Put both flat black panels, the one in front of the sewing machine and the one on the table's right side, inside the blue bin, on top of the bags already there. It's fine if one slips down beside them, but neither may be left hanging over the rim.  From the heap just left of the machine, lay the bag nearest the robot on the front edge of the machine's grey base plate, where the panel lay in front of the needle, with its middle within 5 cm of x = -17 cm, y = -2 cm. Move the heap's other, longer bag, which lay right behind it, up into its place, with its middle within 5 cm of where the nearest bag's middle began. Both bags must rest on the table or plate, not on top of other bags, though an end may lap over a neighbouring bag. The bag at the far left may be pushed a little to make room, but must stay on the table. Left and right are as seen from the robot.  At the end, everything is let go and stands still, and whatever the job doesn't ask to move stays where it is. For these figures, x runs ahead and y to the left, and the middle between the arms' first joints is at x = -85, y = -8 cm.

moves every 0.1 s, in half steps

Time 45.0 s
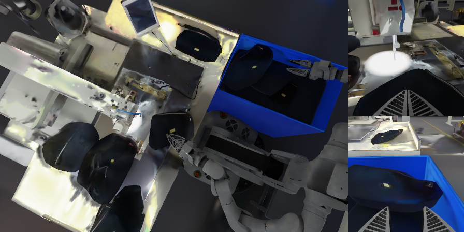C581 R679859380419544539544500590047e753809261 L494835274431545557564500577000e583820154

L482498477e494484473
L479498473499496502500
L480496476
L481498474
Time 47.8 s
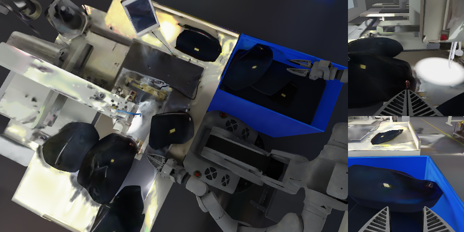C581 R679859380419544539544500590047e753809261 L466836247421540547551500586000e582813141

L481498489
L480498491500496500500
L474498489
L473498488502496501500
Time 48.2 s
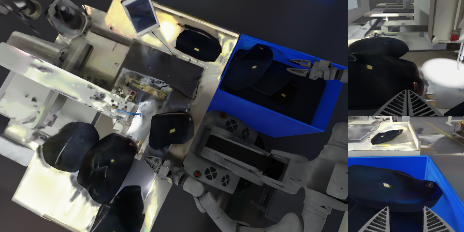C581 R679859380419544539544500590047e753809261 L462837245420540545549500587000e582813142

L473498488502496501500
L473500488499496502500
L473500488501496503500
L473498488
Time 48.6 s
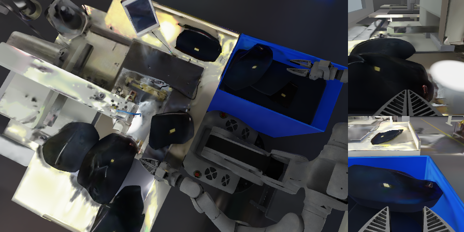C581 R679859380419544539544500590047e753809261 L457838242419539543547501588000e581812142

L480498491500496500500
L478498490
L475500491502496501500
L473500488
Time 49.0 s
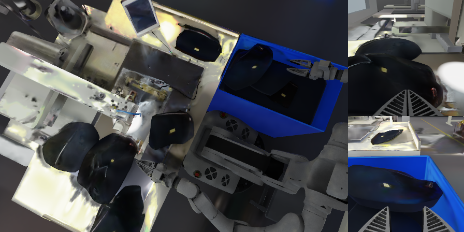C581 R679859380419544539544500590047e753809261 L453838240418539541545500589000e580811143

L474500491502496501500
L473500488
L472498490501496503500
L474498491
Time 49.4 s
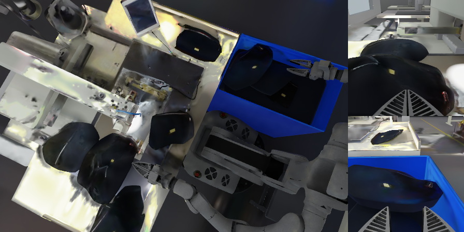C581 R679859380419544539544500590047e753809261 L447840237416538539542500591000e578810144

L481498494502496501500
L481496494
L481496494
L481496494500498500500
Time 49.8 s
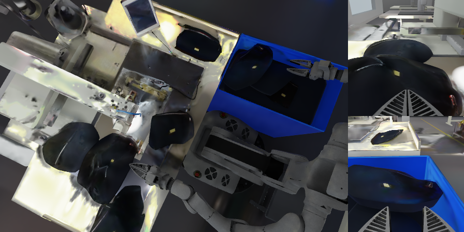C581 R679859380419544539544500590047e753809261 L443840235416538538541500591000e577810145

L483498495499496502500
L485496495
L486498496
L488496497
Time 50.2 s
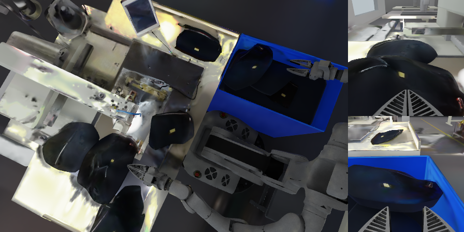C581 R679859380419544539544500590047e753809261 L441841234415538536539501592000e576809146

L488496497502498501500
L488496497
L490496498
L489496500
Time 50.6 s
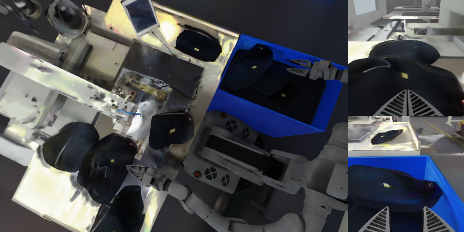C581 R679859380419544539544500590047e753809261 L439841233414537536539500592000e576809147

L490496498500498500500
L490496498
L490498498
L490498498502498501500
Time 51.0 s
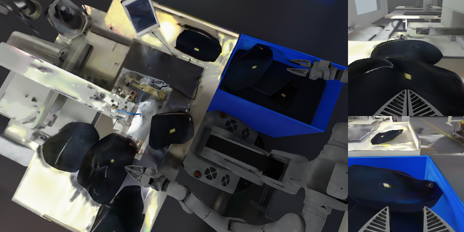C581 R679859380419544539544500590047e753809261 L437841232414537535538500593000e575808148

L489496500
L489498500
L491496500
L496494500
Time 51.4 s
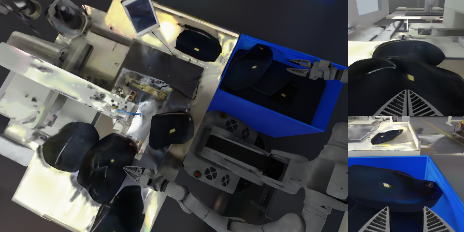C581 R679859380419544539544500590047e753809261 L435841231414537534537500593000e575808148

L499494502
L498496504
L499496502
L499496502
L501496503
L499496502
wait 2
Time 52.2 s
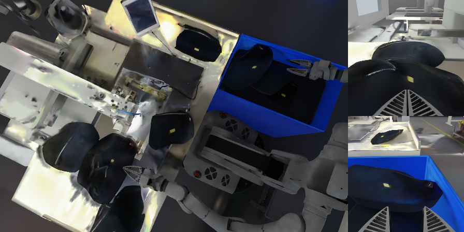C581 R679859380419544539544500590047e753809261 L435841231414537534537500593000e574808149

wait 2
L489502504500498500500
L478502510
L473500512
L471496511499498502500
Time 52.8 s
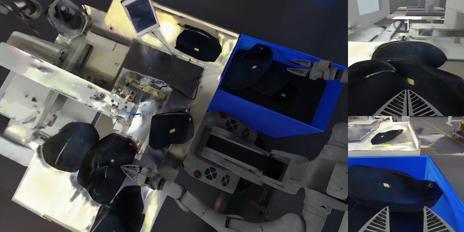C581 R679859380419544539544500590047e753809261 L431842233413537533536500593000e572806152

L479496508
L480496511
L474500510502498501500
L471498511
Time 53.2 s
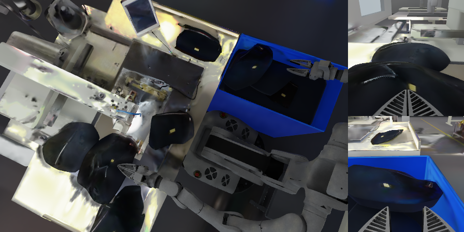C581 R679859380419544539544500590047e753809261 L427842234413537532535500594000e570805156

L472498514
L470496513499498502500
L471496511
L475494511
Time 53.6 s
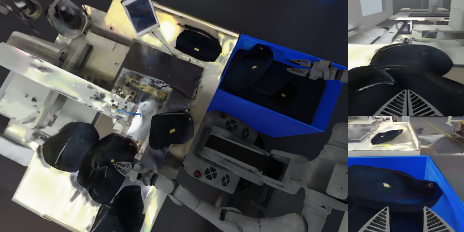C581 R679859380419544539544500590047e753809261 L421842237412536531534500594000e566801162

L475496511502498501500
L473498512
L472498514
L470494513500498500500
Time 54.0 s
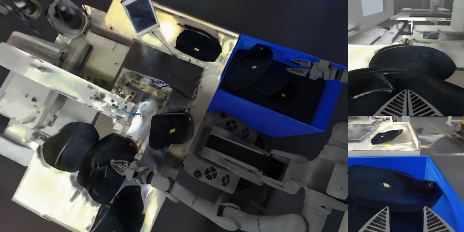C581 R679859380419544539544500590047e753809261 L416843238412536531533500594000e563797168

L475494511
L479500513
L481510509499498502500
L486506507
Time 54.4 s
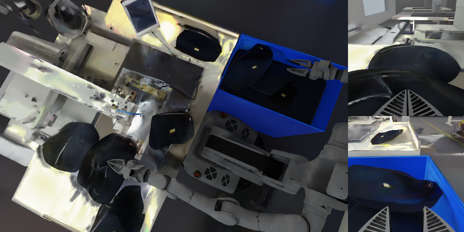C581 R679859380419544539544500590047e753809261 L412845240412536529532500595000e561791175

L498510505
L504520500
L508532497
L509536495
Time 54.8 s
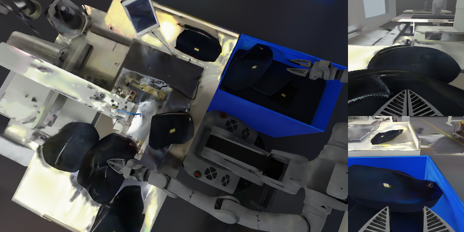C581 R679859380419544539544500590047e753809261 L412846240411534530531500595000e561791177

L511544494
L514550493
L511542494
L509530495
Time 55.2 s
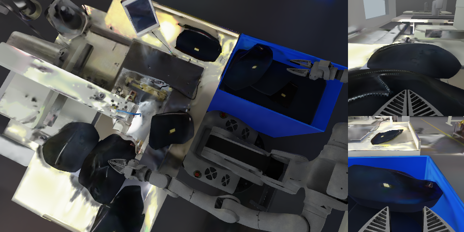C581 R679859380419544539544500590047e753809261 L412849240411534530531500595000e562793177

R489496500 L514528493
R478492501 L518528493
R471492501 L520528489
R470492500 L519528487
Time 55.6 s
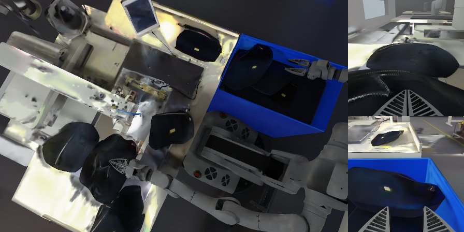C581 R675857380420544539544500590047e753809262 L414849240411533530532500595000e563796174

R480496500 L515530487
R480494500 L514530489
R473492501 L514528489
R468492499498500504500 L515528487
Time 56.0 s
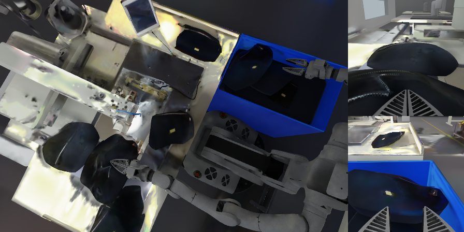C581 R671856380420544539544500590047e753809263 L416849240411533530532500595000e564798172

R468492499 L515528487
R467492501 L515530487
R467490501 L514530489
R471492501 L514530489
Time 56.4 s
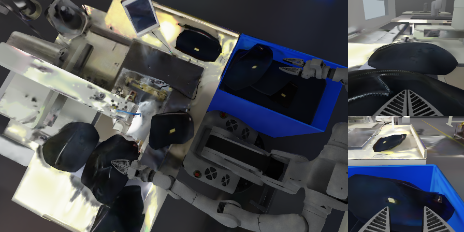C581 R666855381419544539544501590047e753810264 L417849239411533530532500595000e564799170

R471494501 L514528489
R470494500 L516528489
R468492499 L516530488
R467492501 L515530487
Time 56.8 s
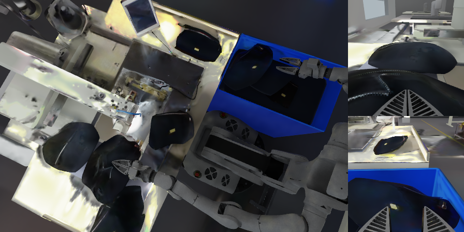C581 R660853381419544539544501590047e752811265 L418849239411533530532500595000e565801168

R467492501498500504500 L514530489
R465492500 L514530489
R471494501 L514530489
R472494499 L516530489
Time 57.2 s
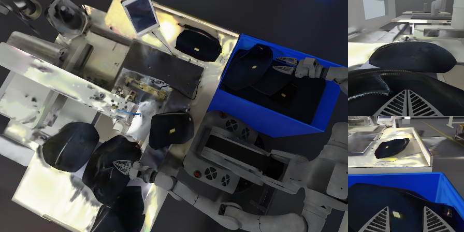C581 R655852381419543539544501590047e752812267 L419849238411533530532500595000e566802167

R470494500 L516530488
R465494500 L516530489
R465494500 L516530489
R466494498 L516530489
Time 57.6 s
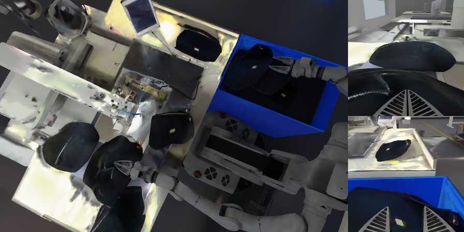C581 R650851382419543539544501590047e751813269 L420849238411533530532500595000e567803166

R465494500 L516530489
R471494501 L514530489
R471496501 L514530489
R468496499 L516530489
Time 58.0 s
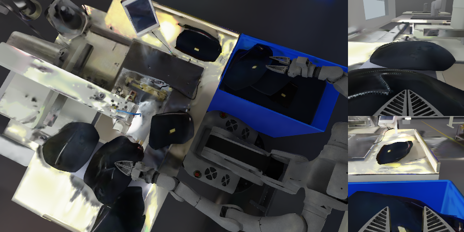C581 R644850382419543539544501590047e750814272 L422849237411533530532500595000e568805164

R466494498 L516530488
R466494498 L516530489
R465496500 L516530489
R465496500 L516530489
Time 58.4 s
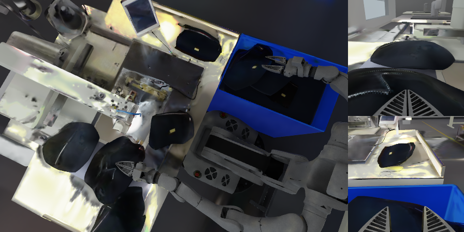C581 R638850382419543539544502590047e748816275 L423849237411533530532500595000e569806163

R471496501499500502500 L516530489
R472496499 L514530489
R468496499 L516530489
R465496500 L516530489
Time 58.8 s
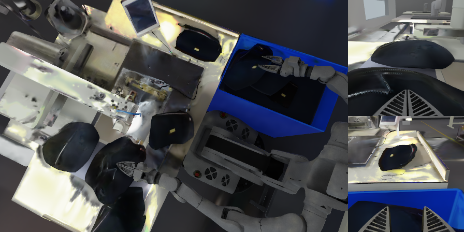C581 R632849383419543540545502590047e746818278 L424849236411533530532500595000e570807161

R465496500 L516530489
R466496498 L516530489
R466496498 L516530489
R472496499 L516530489e511516496
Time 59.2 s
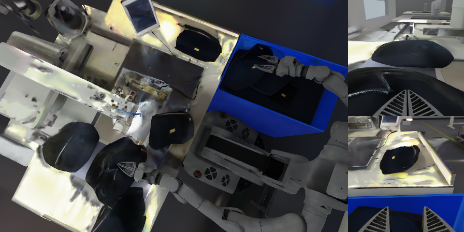C581 R627849383419543540544502590047e744819281 L425849236411533530532500595000e570807160

R471496501 L516530489e511516496
R468498499 L517532496
R465498500 L517530496
R465496500 L518530495
